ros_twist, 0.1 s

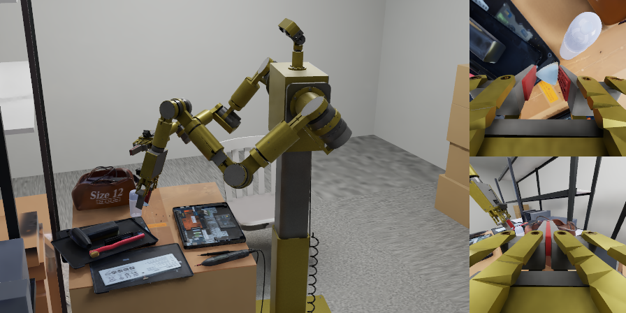R 652 7 157, 53 84 -5, 84 -54 -8, 0. L 609 324 80, 30 -5 -95, -41 -91 -8, 33. Base. Head 0 43. Camera 508 2004 852, -12 -93 -34, -99 13 0

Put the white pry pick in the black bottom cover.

right_twist: {linear: {x: 0.013, y: -0.016, z: 0.011}, angular: {x: -0.01, y: -0.02, z: -0.03}}
right_gripper: {position: 0.000}
left_twist: {linear: {x: 0.081, y: 0.118, z: -0.009}, angular: {x: -0.21, y: -0.19, z: 1.02}}
left_gripper: {position: 0.030}
cmd_vel: {linear: {x: 0.000, y: 0.000}, angular: {z: 0.00}}
head: {pan: 0.00, tilt: 0.00}
